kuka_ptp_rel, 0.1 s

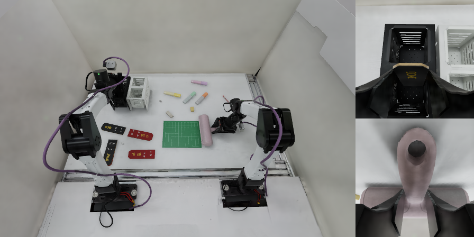R joints -1 107 63 -47 -20 88, 311 -217 23, -1 34 -94, -100 -2 0, 30. L joints 2 110 81 0 6 3, 551 328 164, 89 -3 -46, -4 -100 -1, 49. Camera -110 19 852, 52 -3 -85, -4 -100 0

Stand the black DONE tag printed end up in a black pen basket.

R: GRIP(0.0)
L: PTP_REL {A1 0.03, A2 -0.01, A3 -0.16, A4 0.05, A5 0.01, A6 0.00}
L: GRIP(38.5)
